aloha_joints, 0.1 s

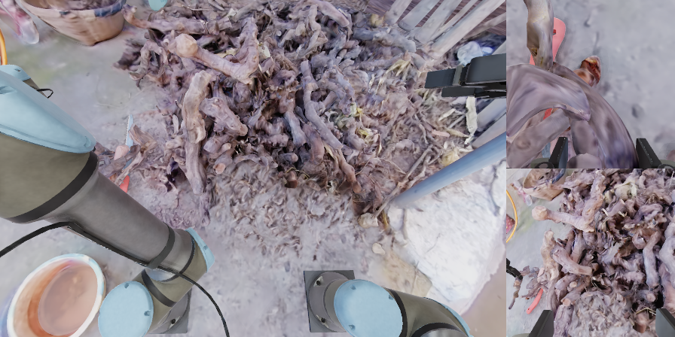R joints -104 -57 -105 -78 135 -12, 330 -288 580, 53 58 -61, 32 -81 -49, 88. L joints -44 -110 -101 -64 99 -130, 449 602 150, -19 6 -98, 8 100 5, 62. Camera 75 -6 803, 45 -1 -89, -1 -100 1
[-0.765, -1.917, -1.762, -1.120, 1.722, -2.265, 0.70, -1.822, -1.002, -1.834, -1.369, 2.348, -0.214, 1.00]

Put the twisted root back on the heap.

[-0.789, -1.879, -1.772, -1.129, 1.717, -2.203, 0.25, -1.822, -1.002, -1.834, -1.369, 2.348, -0.214, 1.00]
